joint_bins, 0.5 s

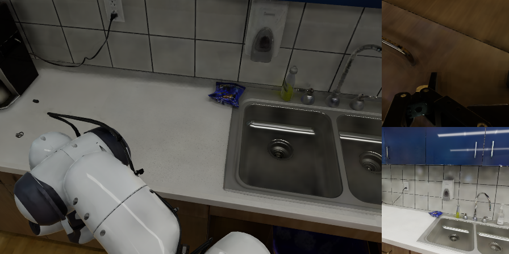R joints 57 70 0 -92 -79 127 115, 436 382 51, 67 -40 -62, 3 86 -51, 86. Camera -115 8 1115, 67 11 -74, 16 -99 0

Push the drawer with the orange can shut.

129 117 135 115 136 125 126 255
